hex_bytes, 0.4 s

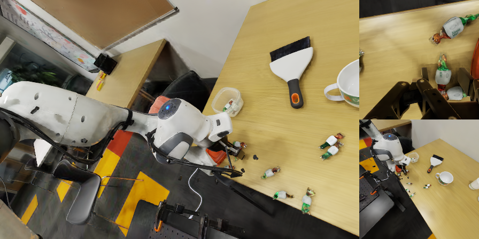R -280 609 326, 0 100 0, -72 0 70, 46. Camera 631, -54 59 60, 74 67 0

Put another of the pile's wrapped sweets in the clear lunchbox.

803800849800800800F75
